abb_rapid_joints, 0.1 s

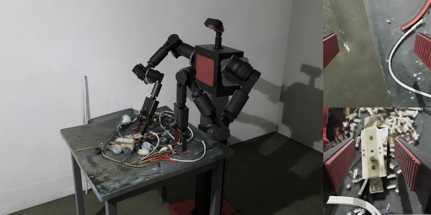R joints -38 86 48 -93 22 95 57, 451 16 38, 44 16 -88, 33 -94 -1, 49. L joints 50 72 -95 -113 -49 142 -49, 372 453 132, -1 -3 -100, -3 -100 3, 86. Camera 939 1739 850, -32 -88 -34, -94 34 0
T_ROB_R: MoveAbsJ [-38.4,86.3,48.1,-93.4,22.0,94.9,56.8], vmax, fine, tool0;
T_ROB_R: g_MoveTo 49.4;
T_ROB_L: MoveAbsJ [50.4,72.4,-95.3,-112.9,-49.1,141.6,-49.3], vmax, fine, tool0;
T_ROB_L: g_MoveTo 85.6;

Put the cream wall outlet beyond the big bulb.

T_ROB_R: MoveAbsJ [-38.7,86.0,48.0,-93.3,22.1,94.4,56.5], vmax, fine, tool0;
T_ROB_R: g_MoveTo 51.5;
